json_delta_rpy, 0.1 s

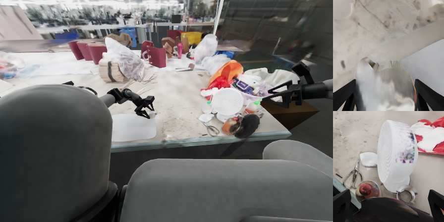R 429 -393 261, 58 54 -61, 68 -74 0, 89. L 507 167 51, -19 -60 -78, -95 32 -1, 65. Base. Camera 63 61 532, 70 1 -71, 1 -100 0

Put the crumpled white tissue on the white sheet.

{"left": {"position": {"x": -5.4, "y": 17.3, "z": -1.0}, "rotation": {"roll": 0.1, "pitch": 0.1, "yaw": 0.2}, "grip": 0.67}}
